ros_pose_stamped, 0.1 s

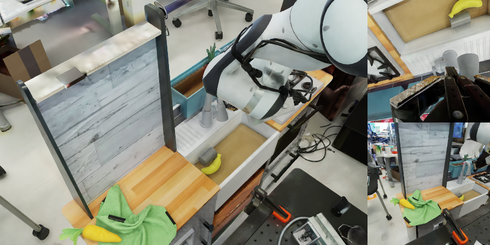R 593 -293 170, 39 -12 -92, 29 96 0, 0. Camera 182 290 910, 48 -43 -76, -67 -74 0
pose: {position: {x: 0.5930, y: -0.2930, z: 0.1699}, orientation: {x: 0.143, y: 0.968, z: -0.030, w: 0.204}}
gripper: {position: 0.0000}

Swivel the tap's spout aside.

pose: {position: {x: 0.6112, y: -0.2716, z: 0.1424}, orientation: {x: 0.142, y: 0.966, z: -0.034, w: 0.212}}
